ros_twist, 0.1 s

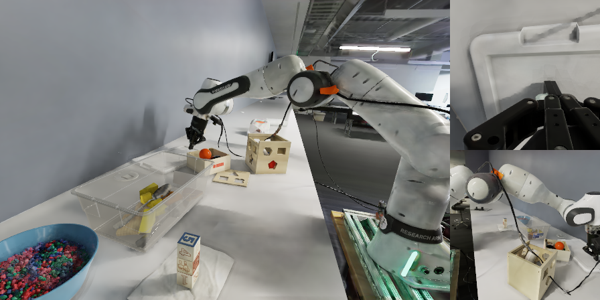R 777 -353 33, 30 -5 -95, -88 38 -30, 0. Camera 365 617 354, 23 -93 -30, -96 -26 8

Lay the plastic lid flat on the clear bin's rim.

twist: {linear: {x: 0.002, y: 0.001, z: -0.015}, angular: {x: 0.00, y: 0.00, z: 0.00}}
gripper: {position: 0.000}
